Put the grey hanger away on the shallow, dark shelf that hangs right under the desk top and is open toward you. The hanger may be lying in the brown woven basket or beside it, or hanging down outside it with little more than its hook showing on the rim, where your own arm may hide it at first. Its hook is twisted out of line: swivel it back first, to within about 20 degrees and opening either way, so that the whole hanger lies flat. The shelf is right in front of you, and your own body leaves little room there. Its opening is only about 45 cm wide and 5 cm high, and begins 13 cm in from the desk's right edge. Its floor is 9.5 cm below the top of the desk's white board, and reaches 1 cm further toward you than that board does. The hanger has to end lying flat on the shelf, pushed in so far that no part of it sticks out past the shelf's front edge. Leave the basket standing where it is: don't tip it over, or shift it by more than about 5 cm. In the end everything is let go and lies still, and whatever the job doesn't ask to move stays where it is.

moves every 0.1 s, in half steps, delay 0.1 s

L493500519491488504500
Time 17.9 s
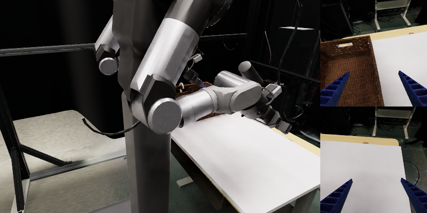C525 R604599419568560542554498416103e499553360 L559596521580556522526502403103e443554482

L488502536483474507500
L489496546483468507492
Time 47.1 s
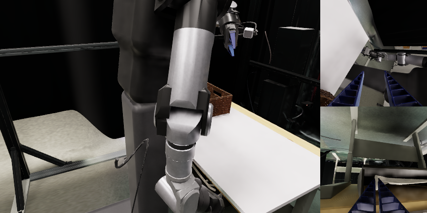C525 R559667399559564549435502576007e517559364 L584548496502551414483415450043e528506531

R501500498500502500514
R501500498500502500514
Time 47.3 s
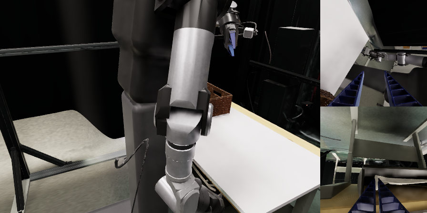C525 R559667399559564549435502576008e517559364 L584548496502551414483415450043e528506531

R501500498500502500510
R507498495
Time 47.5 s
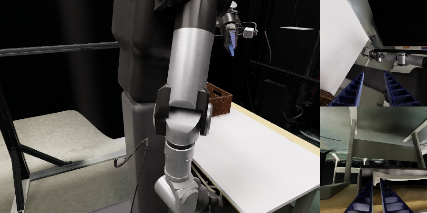C525 R558667400559564549435502576017e516559364 L584548496502551414483415450043e528506531

R507498495
R508498493
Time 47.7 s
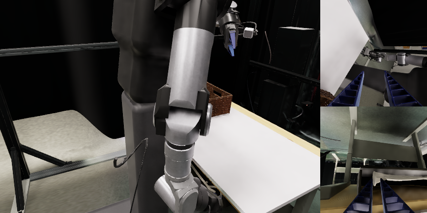C525 R558667400559565549435502576018e516559364 L584548496502551414483415450043e528506531

R490480479
R473462466
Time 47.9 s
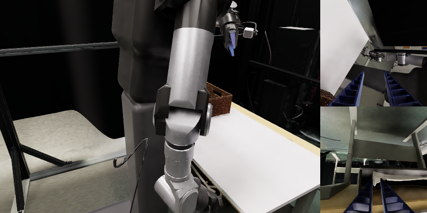C525 R558666399559564549435502576018e515558362 L584548496502551414483415450043e528506531

R462450460
R460444468
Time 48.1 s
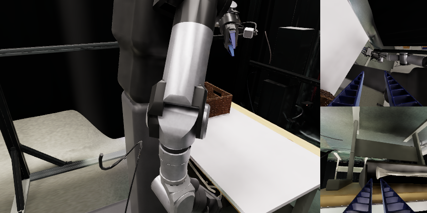C525 R555662395560564548435503576019e512554354 L584548496502551414483415450043e528506531

R467434463
R471428460
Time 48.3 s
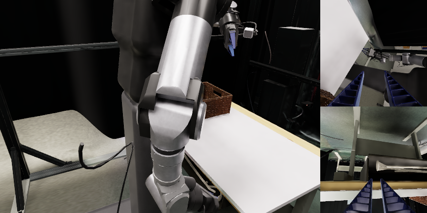C525 R552656391560564548435503576019e508548346 L584548496502551414483415450043e528506531

R476424458
R476422458
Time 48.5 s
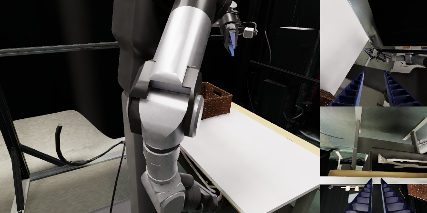C525 R549648387560564548436503576019e505541339 L584548496502551414483415450043e528506531

R488452476
R494486495
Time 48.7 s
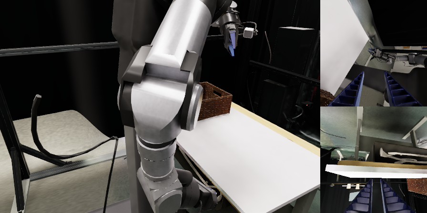C525 R547642383560564548436503576019e503535333 L584548496502551414483415450043e528506531

hold
hold
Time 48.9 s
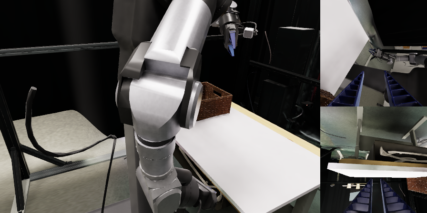C525 R547641382560564548436502577019e503534333 L584548496502551414483415450043e528506531

hold
hold
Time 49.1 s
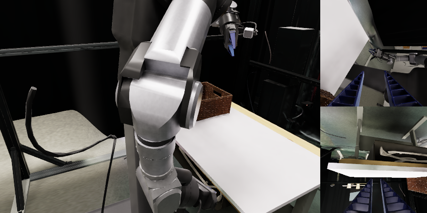C525 R547641382560564548436502577019e503534333 L584548496502551414483415450043e528506531

hold
hold
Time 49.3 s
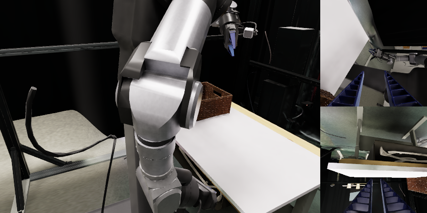C525 R547641382560564548436502577019e503534333 L584548496502551414483415450043e528506531

hold
hold
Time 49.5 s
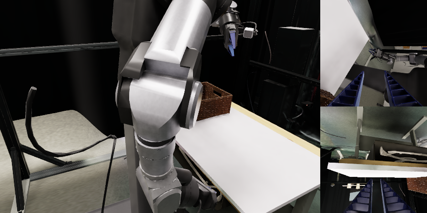C525 R547641382560564548436502577019e503534333 L584548496502551414483415450043e528506531

hold
hold
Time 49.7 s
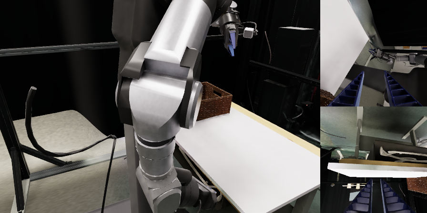C525 R547641382560564548436502577019e503534333 L584548496502551414483415450044e528506531

hold
hold
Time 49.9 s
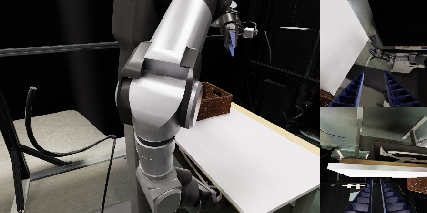C525 R547641382560564548436502577019e503534333 L584548496502551414483415450044e528506531

hold
hold
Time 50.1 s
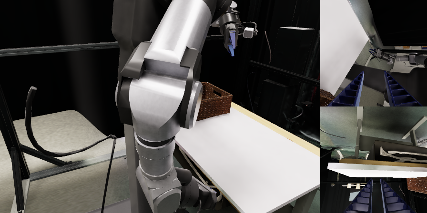C525 R547641382560564548436502577019e503534333 L584548496502551414483415450044e528506531

done
